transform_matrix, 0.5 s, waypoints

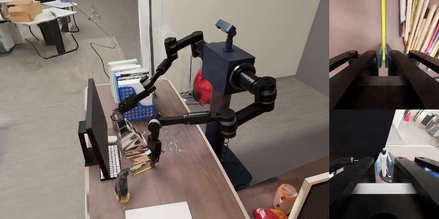R 717 -208 166, 68 -41 -61, -33 -91 25, 12. L 580 226 17, 9 2 -100, 20 -98 0, 5. Camera 868 1242 1154, -28 -78 -56, -94 34 0
right matrix: 0.660 -0.326 0.677 0.717 -0.029 -0.911 -0.411 -0.208 0.750 0.252 -0.611 0.166; gripper: 0.012
left matrix: 0.976 0.197 0.094 0.580 0.197 -0.980 0.018 0.226 0.096 0.001 -0.995 0.017; gripper: 0.005

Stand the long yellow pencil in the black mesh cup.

right matrix: 0.661 -0.331 0.674 0.715 -0.032 -0.909 -0.415 -0.210 0.750 0.253 -0.611 0.155; gripper: 0.007
left matrix: 0.976 0.196 0.092 0.580 0.196 -0.981 0.019 0.226 0.094 -0.001 -0.996 0.019; gripper: 0.001
